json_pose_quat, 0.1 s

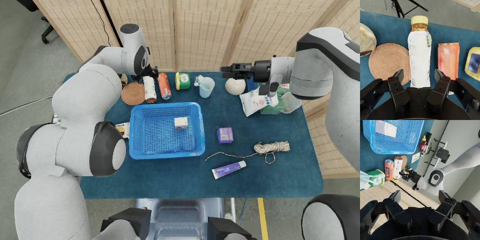R 649 -114 334, 10 95 -31, -39 32 86, 85. L 746 240 92, 0 0 -100, 26 -97 0, 68. Camera 244 1 858, 36 5 -93, 10 -99 -1
{"right": {"position": [0.649, -0.114, 0.334], "rotation": [0.159, -0.131, 0.797, 0.567], "gripper": 0.085}, "left": {"position": [0.746, 0.240, 0.092], "rotation": [0.000, -0.992, -0.130, 0.001], "gripper": 0.068}}

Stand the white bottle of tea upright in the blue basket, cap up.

{"left": {"position": [0.749, 0.242, 0.073], "rotation": [0.000, -0.991, -0.134, 0.002]}}
